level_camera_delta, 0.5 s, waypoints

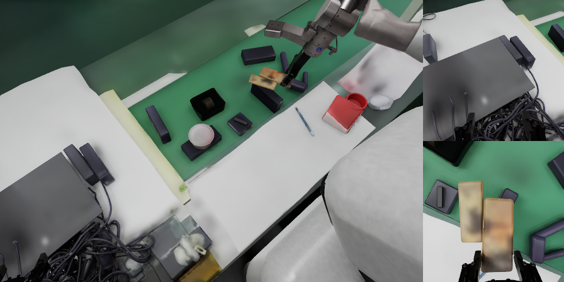R 250 676 594, -22 97 10, 42 0 91, 49. L -377 579 22, -25 60 76, 96 3 28, 70. Camera 841, 0 89 46, 100 0 0

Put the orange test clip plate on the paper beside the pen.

R625526375501431500458
